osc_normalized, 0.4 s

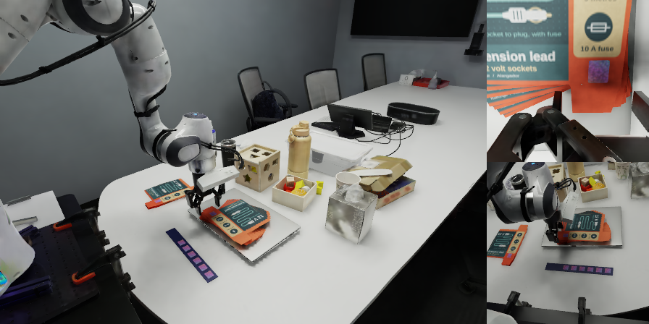R 550 57 46, 6 1 -100, -100 5 -6, 72. Camera 123 -661 629, 57 69 -44, 77 -64 -2

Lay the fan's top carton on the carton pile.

[-0.003, 0.003, -0.002, -0.002, 0.003, 0.000, -0.65]
